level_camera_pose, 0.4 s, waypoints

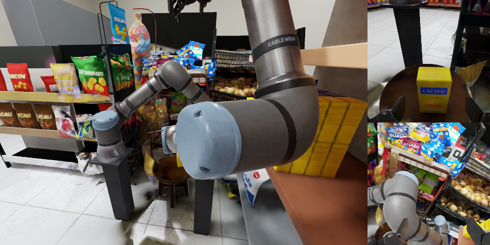R 24 -144 688, 7 59 81, 93 -32 16, 87. L 38 554 904, -85 51 -14, -16 0 99, 86. Camera 940, 0 38 93, 100 0 0
R506464422507559581593468516087 L509638476415551486484500599086

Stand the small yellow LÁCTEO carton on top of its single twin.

L493647473415550486484500599086
